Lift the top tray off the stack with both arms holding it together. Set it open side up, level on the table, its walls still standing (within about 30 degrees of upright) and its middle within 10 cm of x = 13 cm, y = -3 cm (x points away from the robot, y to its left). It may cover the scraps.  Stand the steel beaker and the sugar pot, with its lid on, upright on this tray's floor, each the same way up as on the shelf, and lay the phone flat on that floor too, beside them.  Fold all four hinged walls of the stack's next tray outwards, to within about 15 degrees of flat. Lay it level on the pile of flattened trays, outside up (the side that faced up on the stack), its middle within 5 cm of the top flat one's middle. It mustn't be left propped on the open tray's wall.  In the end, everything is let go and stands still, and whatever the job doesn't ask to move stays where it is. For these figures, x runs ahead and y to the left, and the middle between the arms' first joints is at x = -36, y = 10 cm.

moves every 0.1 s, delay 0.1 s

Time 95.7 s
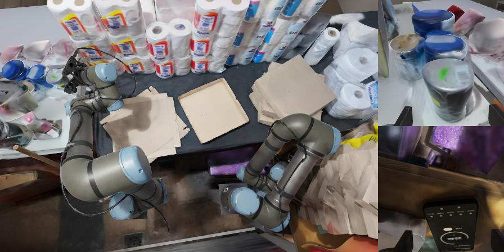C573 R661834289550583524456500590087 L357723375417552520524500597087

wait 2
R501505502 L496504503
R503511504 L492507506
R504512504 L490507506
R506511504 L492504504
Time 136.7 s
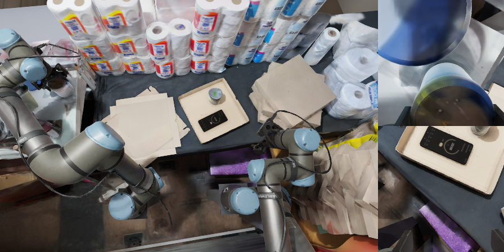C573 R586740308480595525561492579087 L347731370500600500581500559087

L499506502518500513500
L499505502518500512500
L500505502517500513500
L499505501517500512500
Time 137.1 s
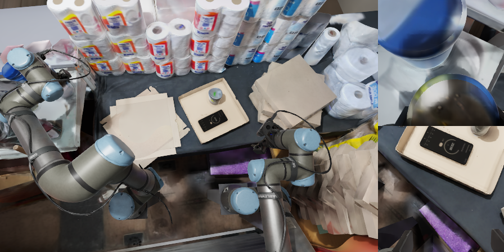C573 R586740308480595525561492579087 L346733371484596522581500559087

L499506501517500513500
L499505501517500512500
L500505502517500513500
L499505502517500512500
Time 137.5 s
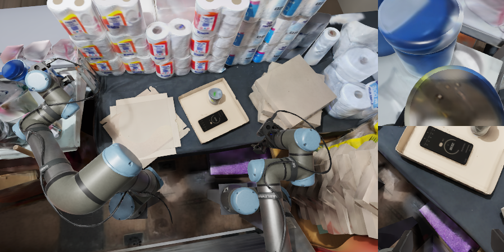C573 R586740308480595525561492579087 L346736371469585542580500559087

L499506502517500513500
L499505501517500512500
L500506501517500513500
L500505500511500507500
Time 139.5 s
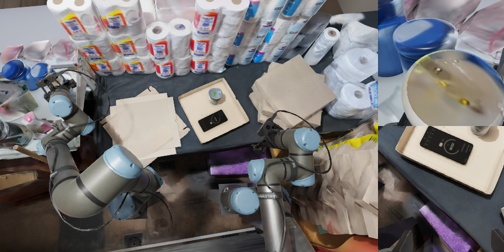C573 R586740308480595525561492579087 L345733372453562563580500559081

L500491500
L500496500
hold
hold
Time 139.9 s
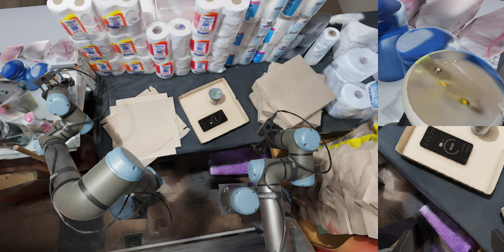C573 R586740308480595525561492579087 L345730372453562563580500559081

L523503512500506500490
L576507535501517501490
L625511549501528501490
L619510540501525501490
L564505518500514501490
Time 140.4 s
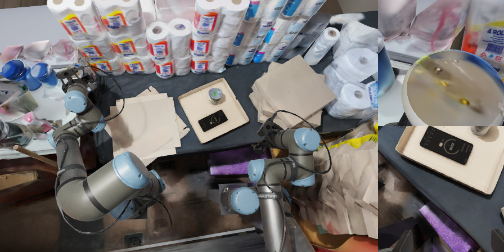C573 R586740308480595525561492579087 L374732384468561573592500540081

L518501504500504500490
hold
hold
hold
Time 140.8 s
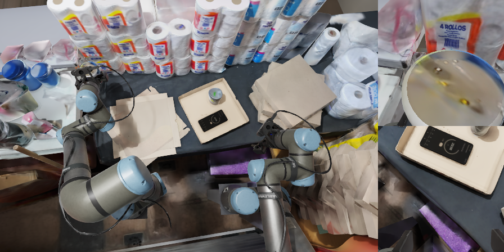C573 R586740308480595525561492579087 L384733387474561575594500533081

hold
L513506506499504500490
L552522522498515500490
L609544539497532500490
L664562542497546500490
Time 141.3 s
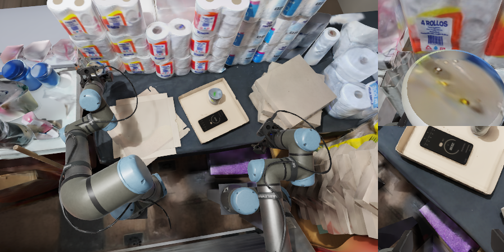C573 R586740308480595525561492579087 L395737392482562577598501522081

L619545524498533500490
L638550509498537500490
L665558490499545500490
L646552488499539500490
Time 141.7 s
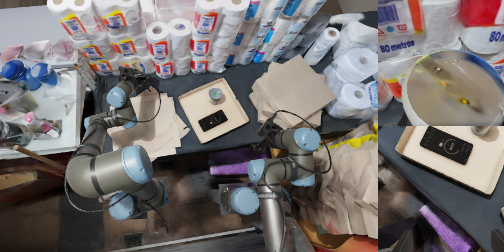C573 R586740308480595525561492579087 L447756400521564574596501473081

L634547469501536499490
L632546454501536498490
L616541457500532498490
L580529460500523499490
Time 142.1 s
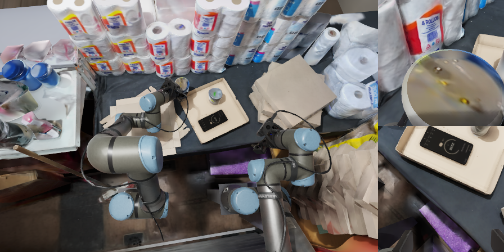C573 R586740308480595525561492579087 L501774388555563555570500429081

L551518472501515499490
L543516476501512499490
L510504495
hold
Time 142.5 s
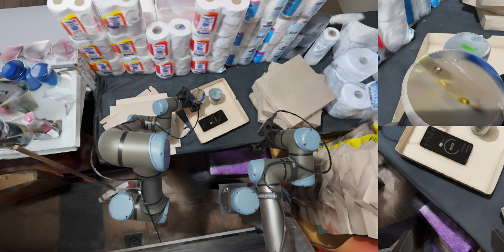C573 R586740308480595525561492579087 L519780379565562545557500418081

L500502499
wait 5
L500506500
L500512500
L500517500
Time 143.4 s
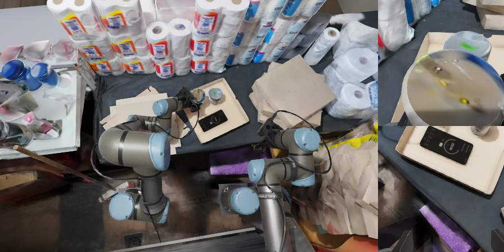C573 R586740308480595525561492579087 L519782379565562545557500418081

L500516500
L500516500
L500516500
L500515500
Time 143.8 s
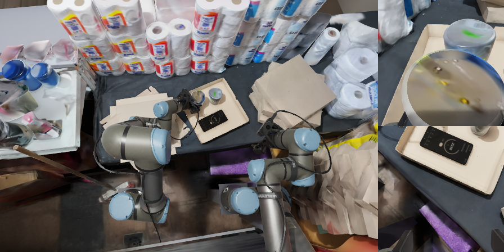C573 R586740308480595525561492579087 L519788379565562545557500418081

L500513500
L500511500
L500506500
L500502500
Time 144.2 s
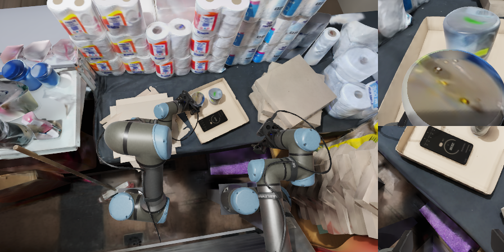C573 R586740308480595525561492579087 L519793378565562545557500418081

L500499500500500500514
L500499500500500500506
L500499500500500500506
L500499500500500500505
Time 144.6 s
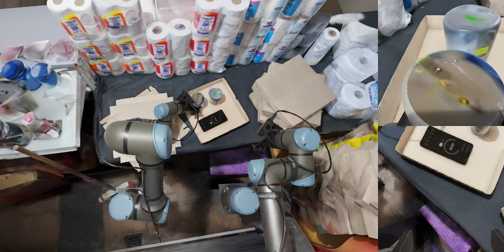C573 R586740308480595525561492579087 L519793378565562545557500418085

hold
L500499500
L498494499
L496489497
L495488497
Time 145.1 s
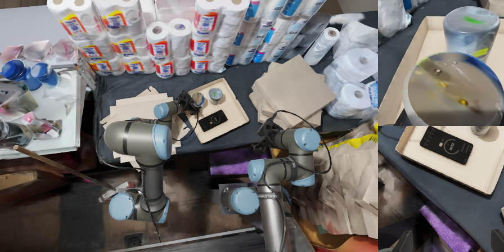C573 R586740308480595525561492579087 L519792378565562545557500418087

L495487497
L495487497
L495485496
L494486496
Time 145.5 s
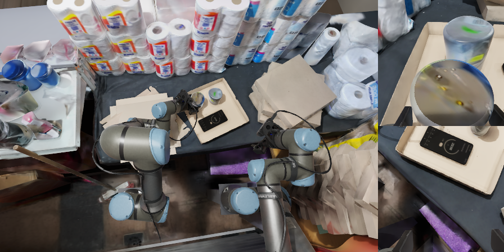C573 R586740308480595525561492579087 L517787377565562545557500418087

L496490497
L496490497
L496489497
L494485496
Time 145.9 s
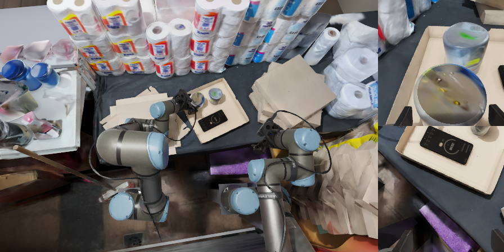C573 R586740308480595525561492579087 L515782376565562545557500418087

L494485497
L497491498
L499496499
hold
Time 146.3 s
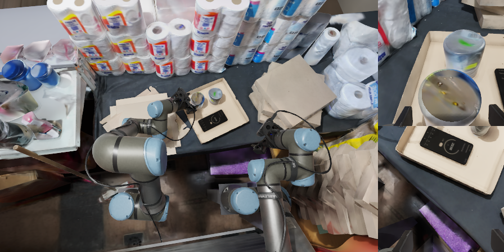C573 R586740308480595525561492579087 L514778375565562545557500418087

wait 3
L497497498501499501500
L487489493504496505500
L473476485508492509500
L459464476512488514500
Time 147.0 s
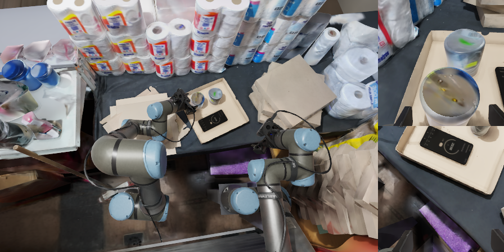C573 R586740308480595525561492579087 L511776373561563548559504419087

L447456467514484516500
L438452458516480518500
L432451450517478517500
L431455445517478516500
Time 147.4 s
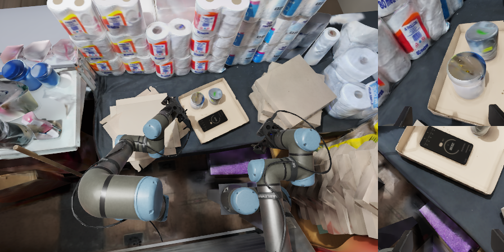C573 R586740308480595525561492579087 L491760360536562570571531437087

L434461443516479514500
L442469446514481512500
L454477455511484508500
L471486471507490505500
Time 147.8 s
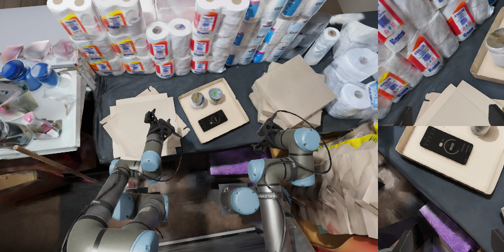C573 R586740308480595525561492579087 L468746340505550586576554464087

L487494487503496502500
L497499497
hold
hold
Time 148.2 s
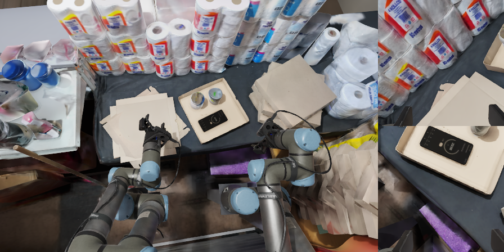C573 R586740308480595525561492579087 L463744335499546589577557471087

hold
hold
hold
hold
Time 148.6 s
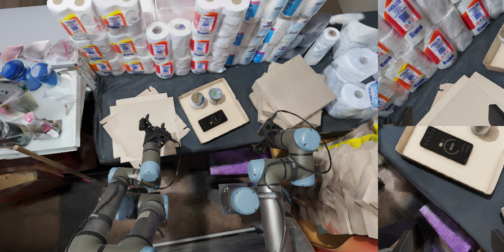C573 R586740308480595525561492579087 L463744335499546589577557471087

hold
hold
hold
hold
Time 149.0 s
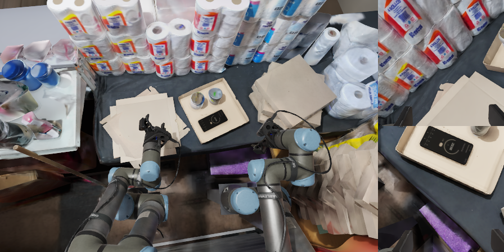C573 R586740308480595525561492579087 L463744335499546589577557471087

hold
hold
hold
hold
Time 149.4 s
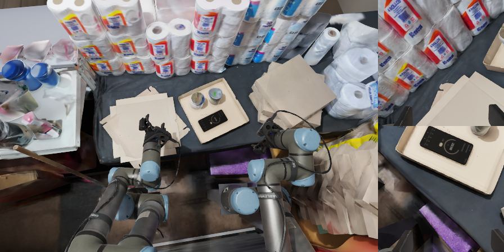C573 R586740308480595525561492579087 L463744335499546589577557471087

done
